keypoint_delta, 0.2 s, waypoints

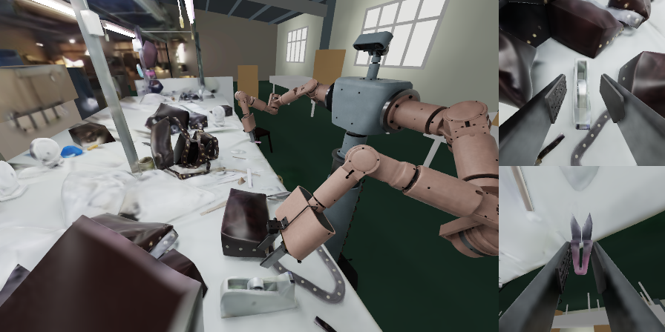R 28 542 1384, 25 97 -8, 32 0 95, 25. L 36 444 336, -60 79 -7, -12 0 99, 43. Camera 652, 0 48 88, 100 1 0

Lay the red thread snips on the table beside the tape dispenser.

R500504497509499524493499477 L483507560511501520493503528
